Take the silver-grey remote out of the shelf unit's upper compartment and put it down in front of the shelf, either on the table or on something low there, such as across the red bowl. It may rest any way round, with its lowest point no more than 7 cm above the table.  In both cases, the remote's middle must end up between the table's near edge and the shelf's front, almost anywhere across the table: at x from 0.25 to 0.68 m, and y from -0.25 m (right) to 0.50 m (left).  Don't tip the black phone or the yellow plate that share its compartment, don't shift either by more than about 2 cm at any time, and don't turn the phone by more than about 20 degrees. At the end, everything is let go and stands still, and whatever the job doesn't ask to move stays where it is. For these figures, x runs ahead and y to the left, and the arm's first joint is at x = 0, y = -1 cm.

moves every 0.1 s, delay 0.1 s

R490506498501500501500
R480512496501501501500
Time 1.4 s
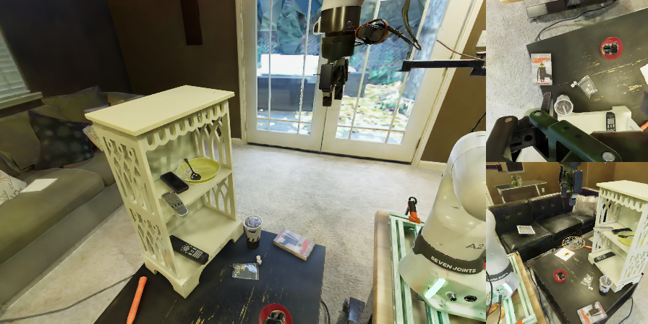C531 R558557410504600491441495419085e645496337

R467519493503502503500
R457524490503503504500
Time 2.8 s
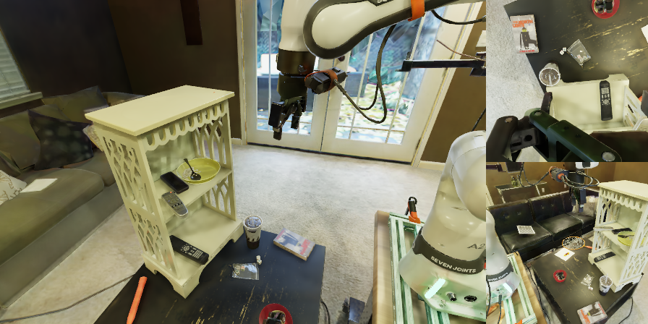C531 R526576403493600505436500423085e634493341

R458522490505504507500
R467518491504504506500
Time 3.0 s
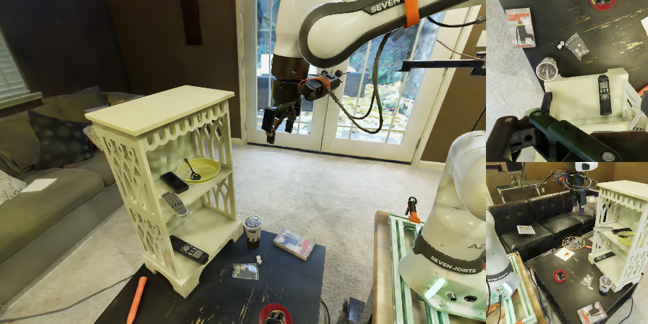C531 R519580401490599508435500424085e631492342

R466519491505504506500
R464520493506504506500
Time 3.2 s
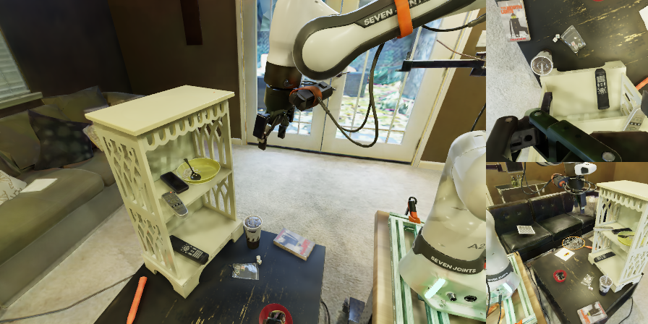C531 R515582400488599509434499425085e629492343

R460522492507504507500
R470518495506503504500
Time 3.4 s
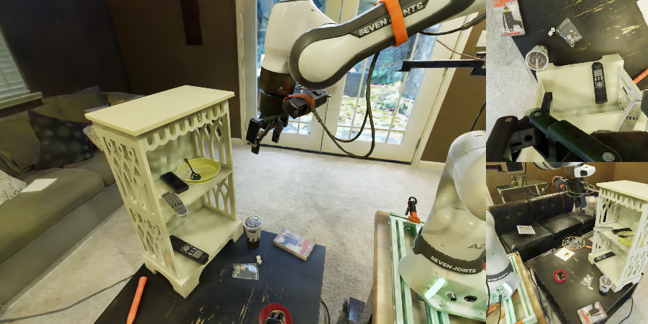C531 R508585398484598512433498426085e625491344

R469520496506504504500
R466520497507504505500
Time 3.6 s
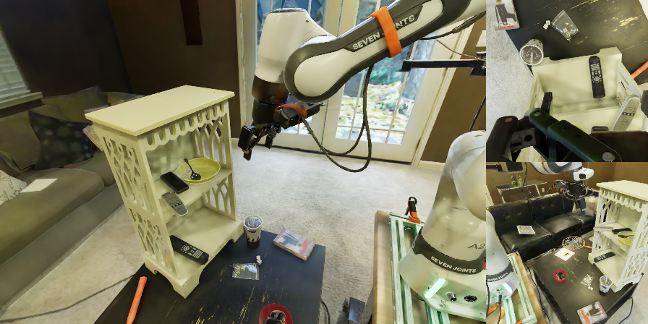C531 R504589397483597515432499427085e622491345

R460522497508504506500
R468517498506503505500
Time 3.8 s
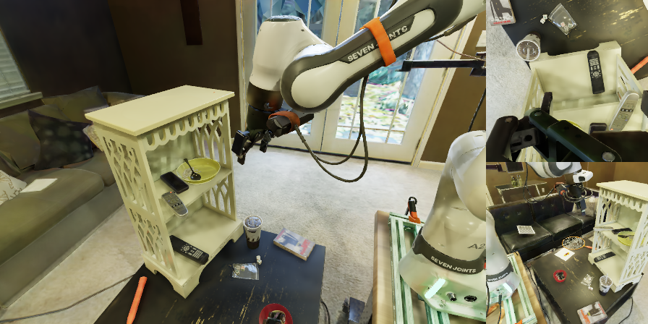C531 R499591396480596518431499428085e619491346

R467519499506504504500
R464518501507504505500
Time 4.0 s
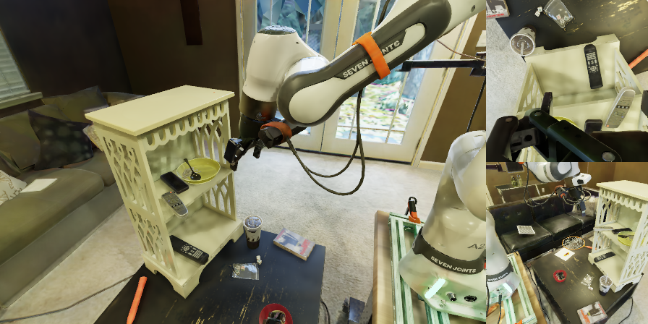C531 R495595394479596520430499429085e615491347

R457520501508504506500
R464516500505503505500
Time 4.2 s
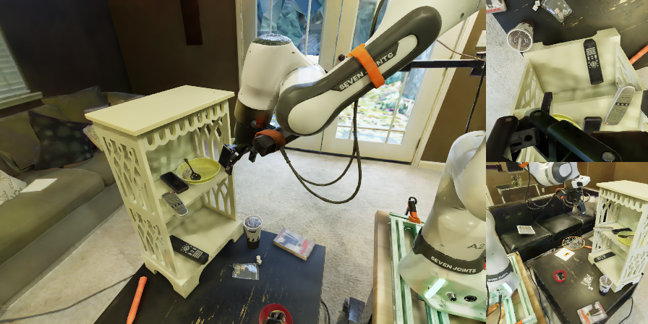C531 R490597394477594525428501430085e611491349

R462518500504503505500
R459518502505504505500
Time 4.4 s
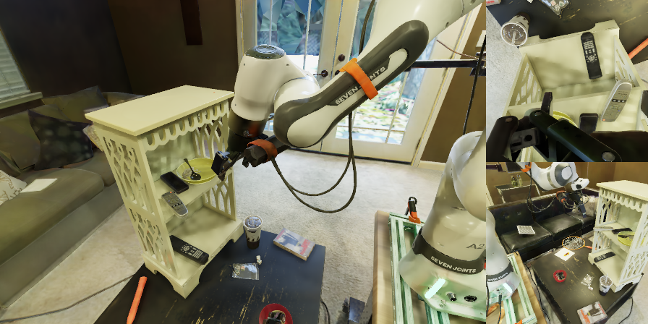C531 R486601392475593526428500431085e607492351

R454520502506504506500
R462517501504503505500
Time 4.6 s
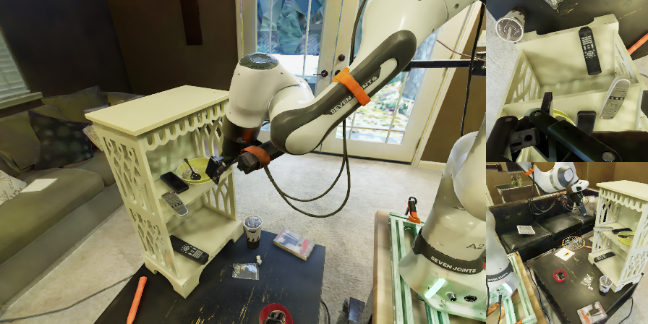C531 R481603392474592530426501432085e602492353

R460519500503503505500
R457520501504503505500
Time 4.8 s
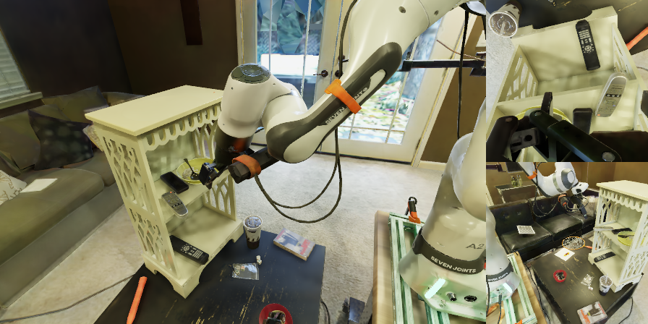C531 R477607391473591532426501433085e597494356

R452522501505503505500
R460518500503502504500
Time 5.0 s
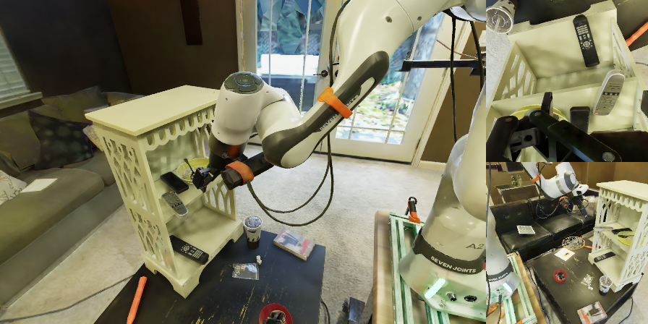C531 R473608392472590534425501434085e594495358

R459522500502501504500
R458523501502501504500
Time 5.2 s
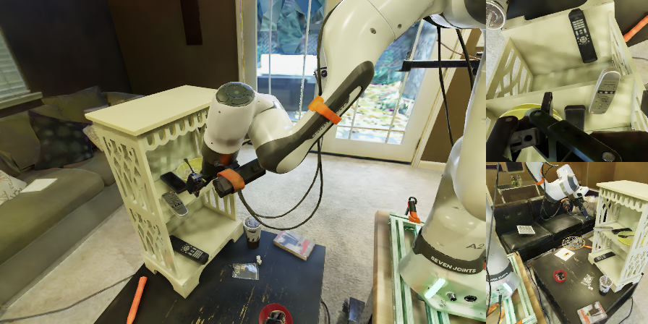C531 R467613391471589535424501435085e588498362

R456524502503502504500
R462520503503502503500
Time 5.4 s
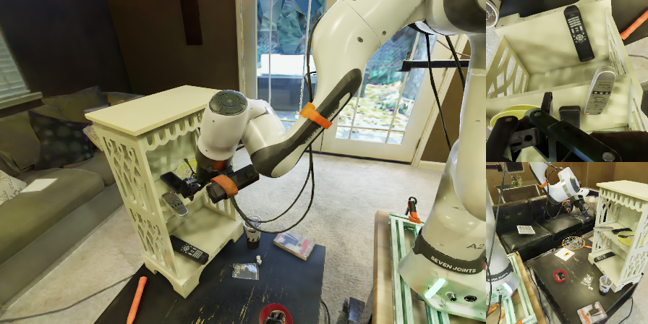C531 R463616391469588536424500435085e583500364

R466520506502501502500
R472517509
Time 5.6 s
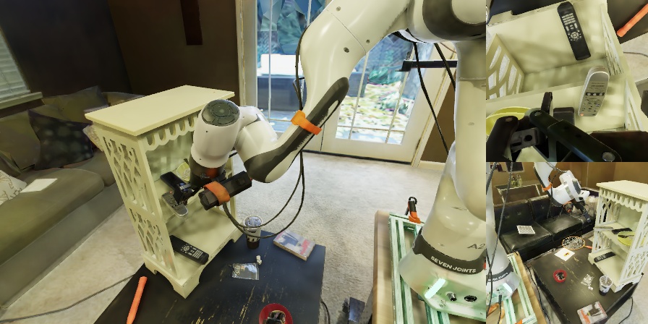C531 R458620390468588536424499435085e579503366

R476514511
R479512510
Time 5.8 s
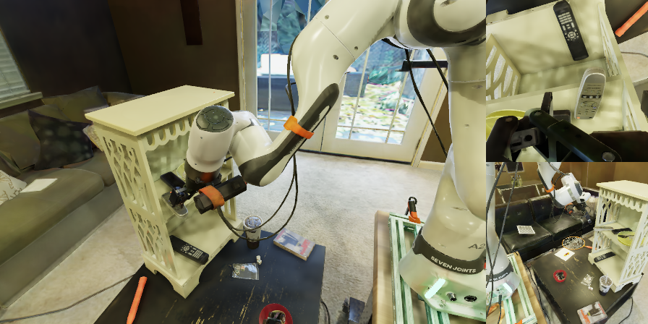C531 R455622392468588536424499435085e575505368

R481510508
R483507507
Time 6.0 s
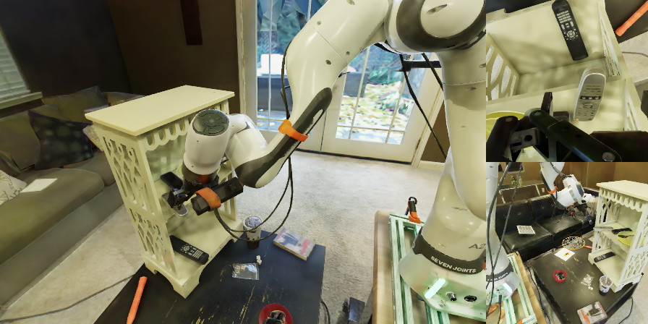C531 R454624392469588536424499436085e574506369

R485506506
R487505506
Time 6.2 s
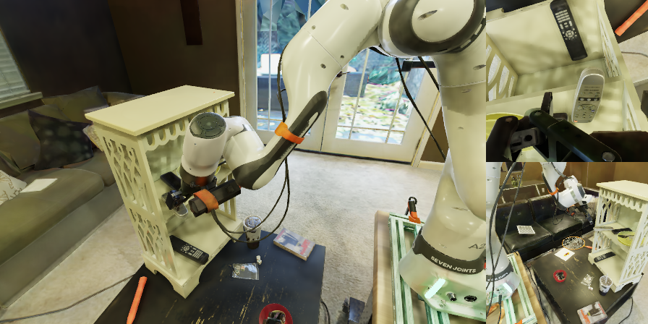C531 R452625393468588536424499435085e572508369

R487505506
R488504506
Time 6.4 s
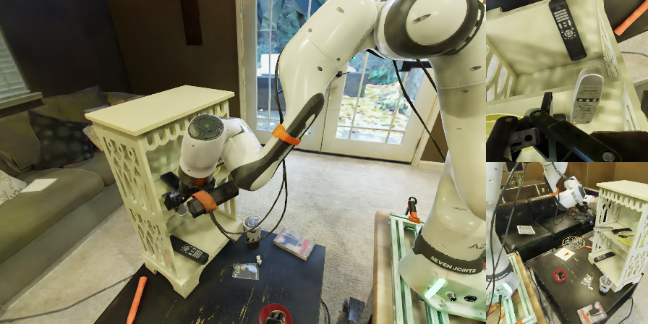C531 R451627393468588536424499435085e571509370

R490502506
R492500505
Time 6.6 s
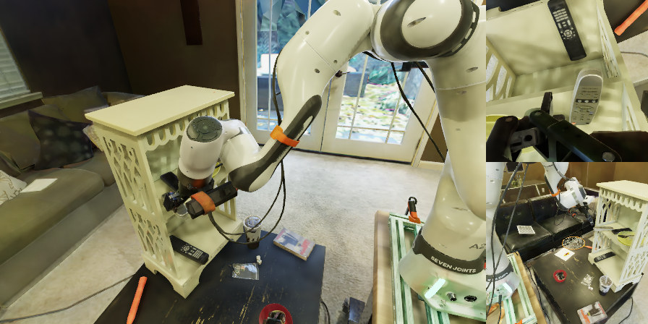C531 R450628393468588536424499435085e570510370

R493499505
R494498504503501501500
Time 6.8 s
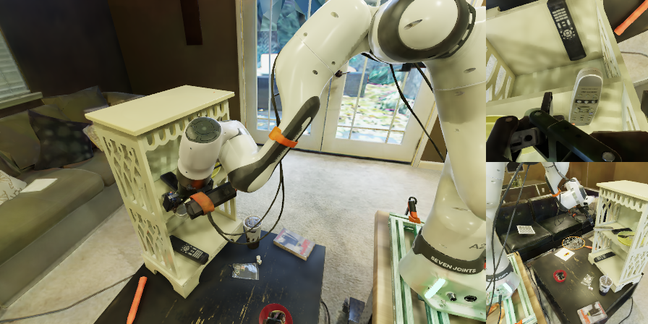C531 R449628394468588536424499435085e569510370

R496498503
R498499502
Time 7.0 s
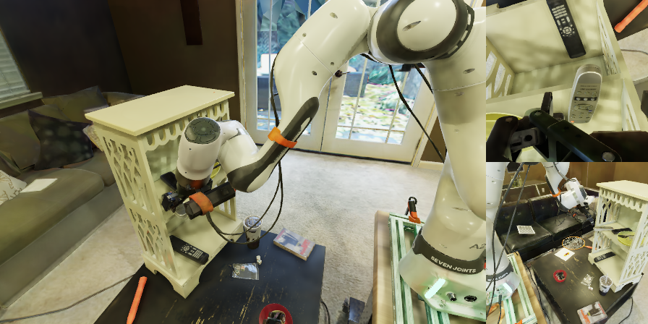C531 R448628394468587538423499436085e569511370

hold
hold
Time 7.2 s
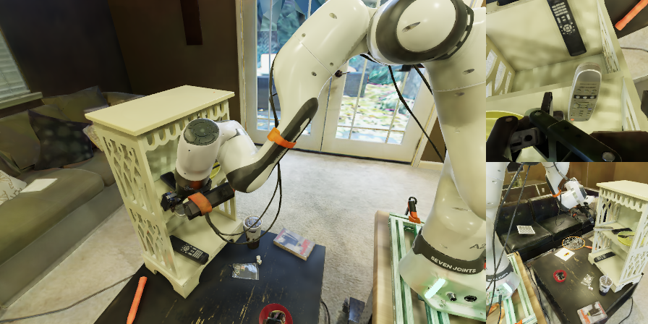C531 R448627394468587538423500436085e568511370

hold
hold
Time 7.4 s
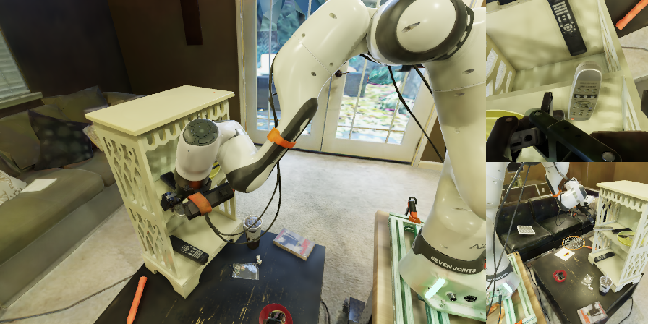C531 R448627394468586539423500436085e568511370

hold
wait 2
R498505503500499500480
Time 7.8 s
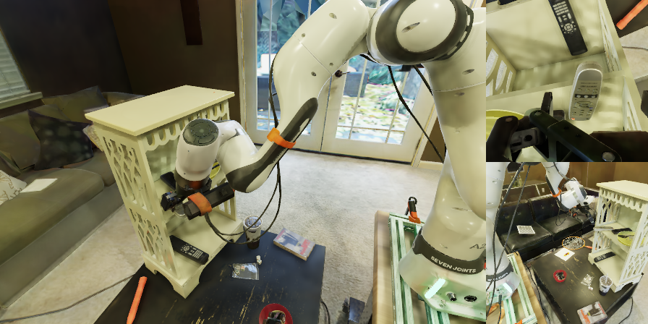C531 R448627395468586539423500436085e568511370

R495510506500498500480
R489521511500496500482
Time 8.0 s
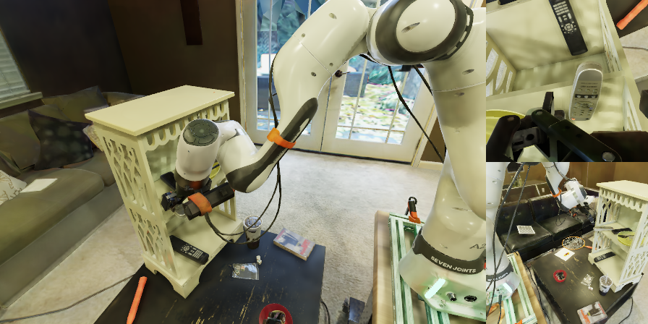C531 R448628395468586539423500436079e568511370

R483530515499495500491
R480534516498495501500
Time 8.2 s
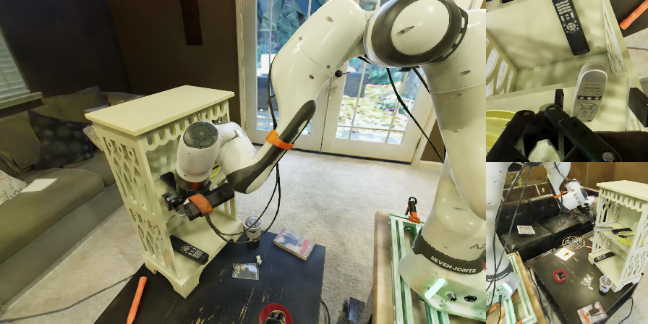C531 R448630397469586540424502436065e567513371

R478536515498495501500
R480529511498495501500
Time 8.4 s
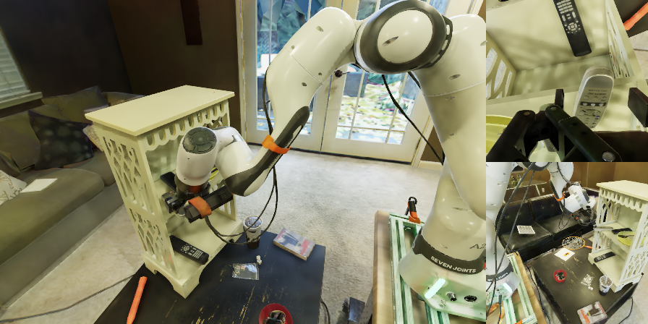C531 R446635400469586539424502435065e564516373

R482522507499496501500
R484514504499496502500
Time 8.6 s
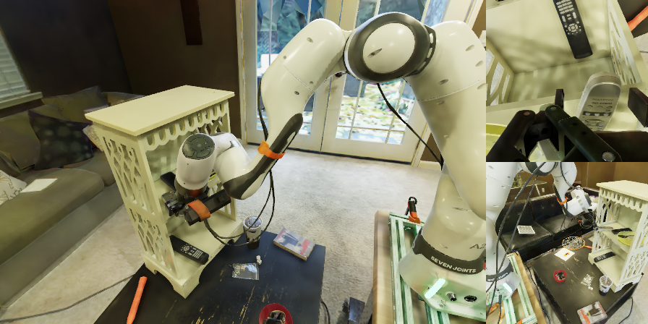C531 R445640402469587539424502435065e561519374

R487508502499496502500
R490504500499496502460
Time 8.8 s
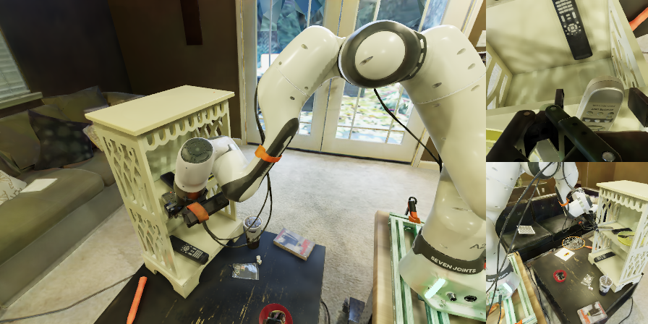C531 R443643403468587539425502434065e559522375

R492502500499497502460
R493501499499497501460
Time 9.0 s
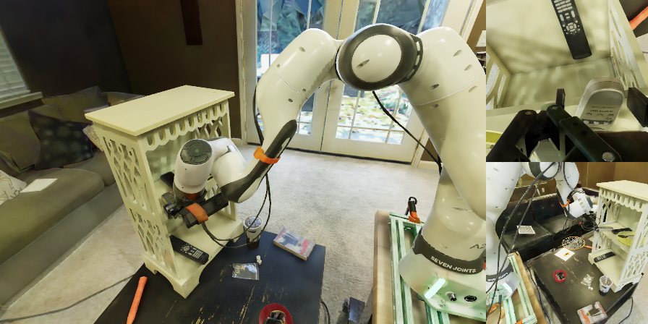C531 R442643403468587539425502434058e559523375

R494500498499497501460
R495500498498497501460
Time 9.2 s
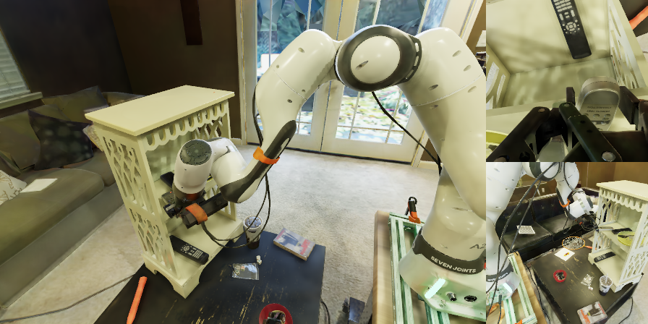C531 R442643403468586539425502434040e558523375

R496500498498497501460
R496500498498497501460
